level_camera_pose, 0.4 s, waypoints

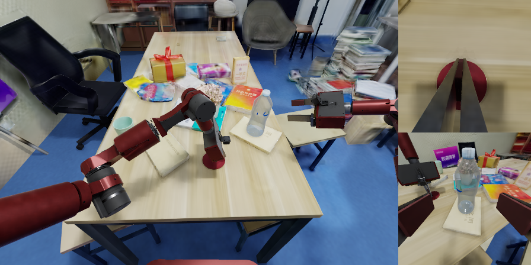R 340 431 550, -84 36 41, 44 0 90, 91. L 82 579 465, 38 93 2, 5 0 -100, 0. Base. Head 0 45. Camera 613, -1 70 71, 100 1 0
R585608388416536541544500590091 L520645366538593502505500400000 B500500500 E500500

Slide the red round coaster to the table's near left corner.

R585608388416536541544500590092 L520646366535594501505500400062
